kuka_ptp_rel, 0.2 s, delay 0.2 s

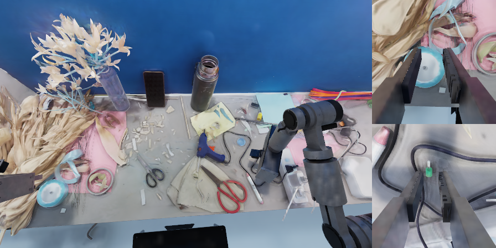R joints 142 -89 -102 -62 1 125 -53, 399 -305 23, -18 -18 -97, 86 -51 -7, 16. L joints -109 -83 105 -133 -9 134 -23, 391 411 138, 29 1 -96, 2 -100 -1, 21. Camera 306 22 622, 43 -8 -90, -7 -100 6

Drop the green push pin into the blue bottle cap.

R: PTP_REL {A1 0.12, A2 -0.10, A3 -0.03, A4 0.51, A5 -0.01, A6 -0.32, A7 0.06}
R: GRIP(15.5)
L: GRIP(20.0)
